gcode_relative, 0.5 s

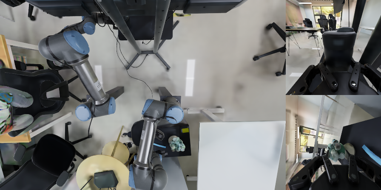R -544 -299 673, 3 -94 -35, -27 33 -90, 58. L 676 65 734, 1 -96 -28, -100 -2 5, 81. Camera 278 -151 1840, -19 7 -98, 0 -100 -7

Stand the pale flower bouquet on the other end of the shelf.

T1 G91 G1 X-1.0 Y-7.2 Z-4.0 A0.0 B0.0 C0.0 S58.3
T2 G91 G1 X-0.7 Y0.2 Z-1.6 A0.0 B0.2 C0.0 S87.6
